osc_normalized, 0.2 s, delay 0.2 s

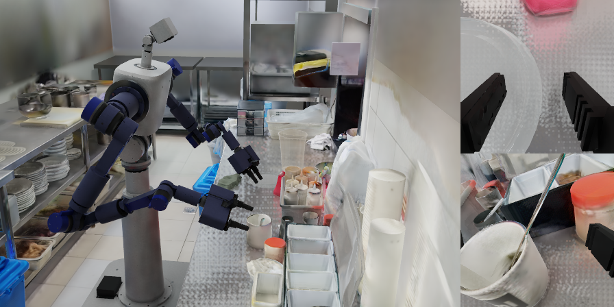R 454 -425 123, 94 1 -34, -10 -94 -31, 82. L 466 106 37, 60 -29 -74, -43 -90 0, 36. Camera 539 -1776 843, -10 93 -34, 99 10 0

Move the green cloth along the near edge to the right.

[0.000, 0.000, 0.000, 0.000, 0.000, 0.000, -0.99, -0.137, 0.015, 0.116, 0.000, 0.000, 0.000, 0.11]
